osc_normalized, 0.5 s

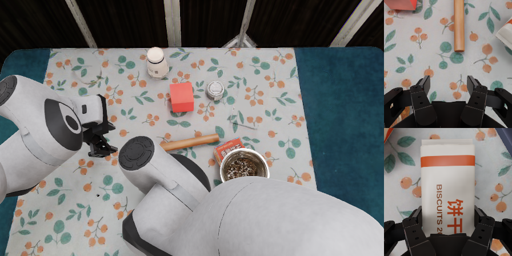R 327 33 57, -12 -15 -98, -86 51 2, 67. L 482 214 105, 6 -32 -94, -98 -21 1, 58. Camera 236 -14 844, 36 0 -93, 2 -100 1

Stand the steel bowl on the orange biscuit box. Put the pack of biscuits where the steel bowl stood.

[-0.002, 0.000, 0.002, 0.000, 0.004, -0.008, 0.36, -0.002, 0.004, 0.002, 0.000, 0.000, 0.000, -0.36]
